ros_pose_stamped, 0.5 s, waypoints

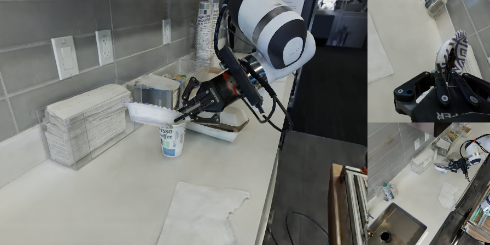R 490 -25 167, 68 54 -50, 69 -26 67, 11. Camera 237 459 435, 39 -80 -46, -89 -45 2
pose: {position: {x: 0.4896, y: -0.0246, z: 0.1672}, orientation: {x: 0.618, y: 0.606, z: 0.498, w: 0.054}}
gripper: {position: 0.0108}

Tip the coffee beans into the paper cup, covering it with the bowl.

pose: {position: {x: 0.4848, y: -0.0497, z: 0.1800}, orientation: {x: 0.675, y: 0.507, z: 0.536, w: 0.028}}
